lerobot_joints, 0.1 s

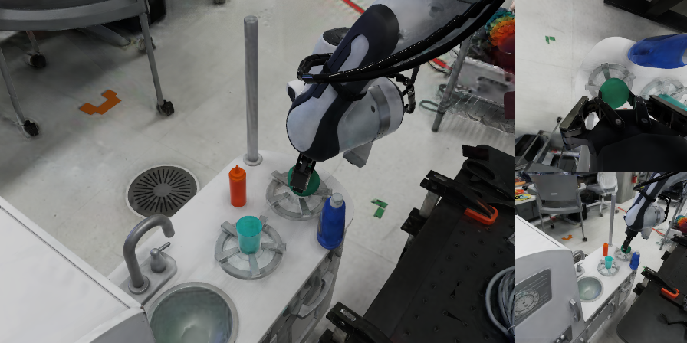R joints -20 71 3 -92 3 169 -40, 611 -170 66, 12 3 -99, -32 95 -1, 57. Camera 257 404 814, 43 -52 -74, -77 -64 0
{"j1.pos": -19.6, "j2.pos": 70.6, "j3.pos": 3.3, "j4.pos": -92.0, "j5.pos": 2.8, "j6.pos": 169.1, "j7.pos": -39.6, "grip.pos": 65}

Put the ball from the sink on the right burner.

{"j1.pos": -20.1, "j2.pos": 73.4, "j3.pos": 4.0, "j4.pos": -88.3, "j5.pos": 2.4, "j6.pos": 168.5, "j7.pos": -40.6, "grip.pos": 18}
